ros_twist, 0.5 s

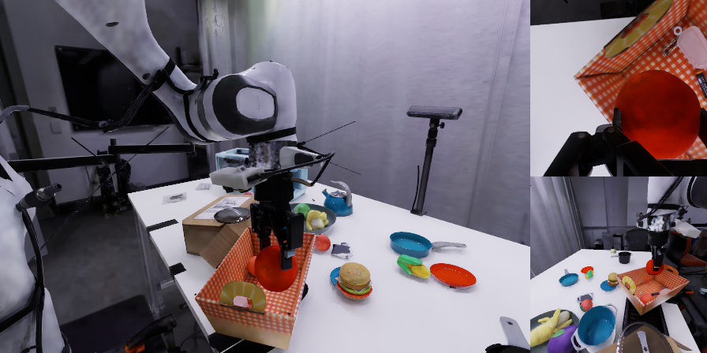R 376 -63 166, -12 -15 -98, 7 99 -16, 67. Camera 117 -400 446, 56 78 -27, 80 -59 -4

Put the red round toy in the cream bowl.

twist: {linear: {x: 0.052, y: -0.104, z: 0.024}, angular: {x: 0.02, y: -0.06, z: -0.16}}
gripper: {position: 0.027}
